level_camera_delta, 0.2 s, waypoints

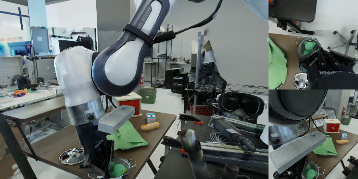R -75 330 406, 24 97 -8, -32 1 -95, 7. Camera 356, 0 21 98, 100 0 0

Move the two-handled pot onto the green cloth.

R501498499500501500493
